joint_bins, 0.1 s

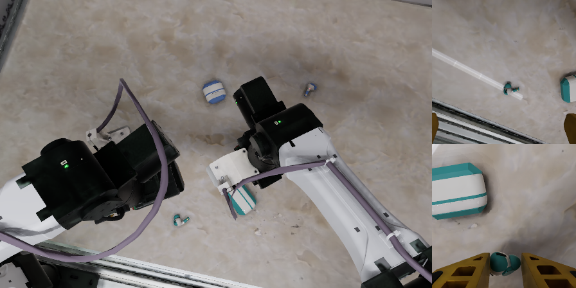R joints 38 117 89 -59 -8 -93, 300 -43 61, -4 14 -99, 75 65 6, 22. L joints -42 81 68 -70 0 -73, 198 134 150, 10 -7 -99, 54 -84 11, 91. Camera 151 -7 779, 24 6 -97, 21 -98 -1

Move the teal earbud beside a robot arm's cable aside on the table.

125 133 133 127 113 128 51 128 128 128 128 128 128 251
